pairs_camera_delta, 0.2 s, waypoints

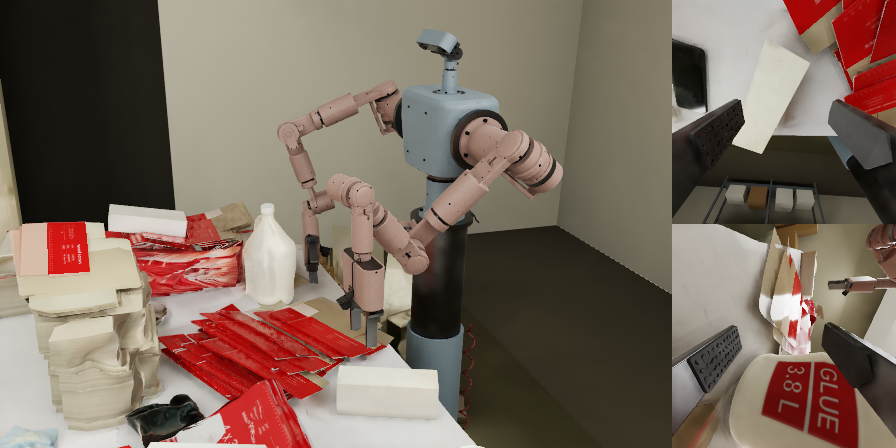R -69 144 2121, 10 61 -78, 3 -79 -61, 81. L 62 247 1540, 2 94 33, -34 -30 89, 82. Camera 941, 0 -94 -34

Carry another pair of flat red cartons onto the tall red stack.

R: position x=+5 y=+4 z=-5 rotation rx=+0.1 ry=-0.7 rz=+0.0 grip=+1 | L: position x=+2 y=+2 z=+0 rotation rx=-0.1 ry=-0.1 rz=-0.1
